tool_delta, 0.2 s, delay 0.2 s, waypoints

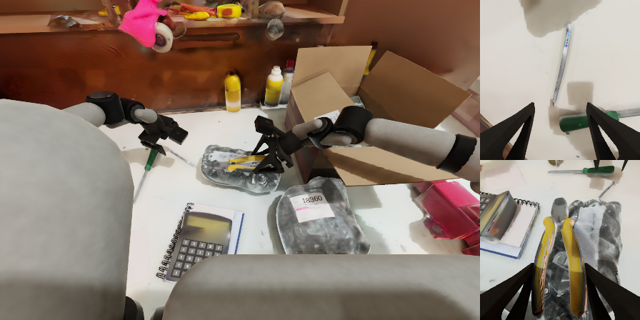R 44 400 379, -77 64 -4, -4 1 100, 61. L -245 444 504, 13 97 21, -42 25 -87, 64. Base. Camera 517, 0 72 70, 100 0 0

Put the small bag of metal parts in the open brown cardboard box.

R500500500501500500469 L478541479497498467506 B500500500
